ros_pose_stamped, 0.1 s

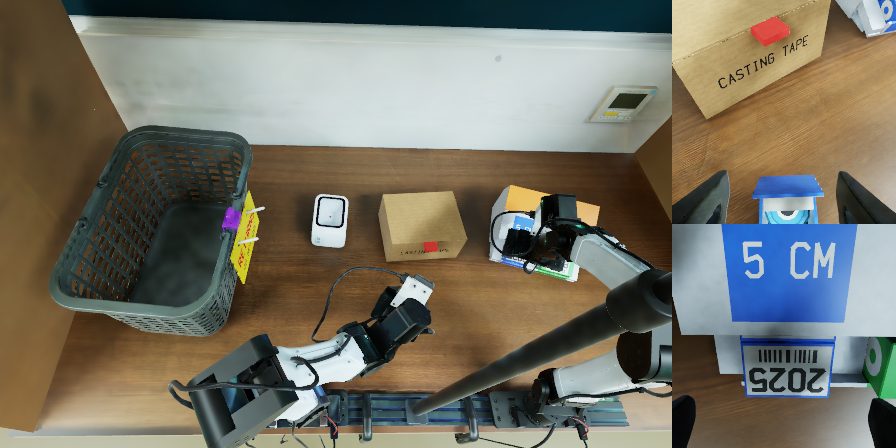R 344 -285 96, 39 -11 -92, -27 -96 0, 89. L 213 16 120, 72 -45 -53, -53 -85 0, 55. Camera -119 211 940, 54 -3 -84, 0 -100 4
right_pose: {position: {x: 0.3441, y: -0.2847, z: 0.0965}, orientation: {x: 0.970, y: -0.133, z: 0.203, w: 0.027}}
right_gripper: {position: 0.0888}
left_pose: {position: {x: 0.2132, y: 0.0156, z: 0.1199}, orientation: {x: 0.841, y: -0.240, z: 0.465, w: 0.133}}
left_gripper: {position: 0.0553}

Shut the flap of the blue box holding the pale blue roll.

right_gripper: {position: 0.0889}
left_pose: {position: {x: 0.2204, y: 0.0113, z: 0.1169}, orientation: {x: 0.847, y: -0.233, z: 0.460, w: 0.127}}
left_gripper: {position: 0.0154}
